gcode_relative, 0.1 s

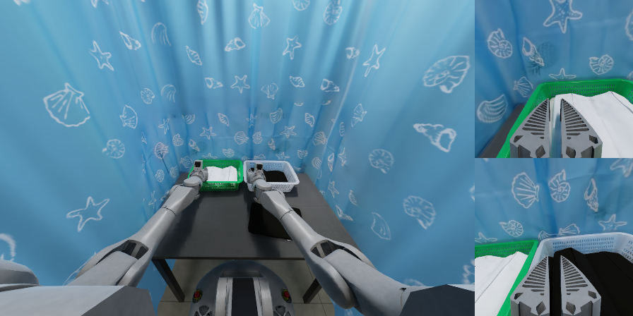R 640 -78 113, 94 3 -34, -1 -99 -11, 27. L 650 261 121, 93 10 -34, 7 -99 -11, 27. Base. Camera -117 24 656, 86 0 -51, 0 -100 0

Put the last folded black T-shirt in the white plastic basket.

T1 G91 G1 X0.1 Y0.1 Z3.3 A-0.2 B0.0 C0.0 S44.5
T2 G91 G1 X1.1 Y-0.9 Z5.7 A-0.1 B-0.4 C0.0 S45.1
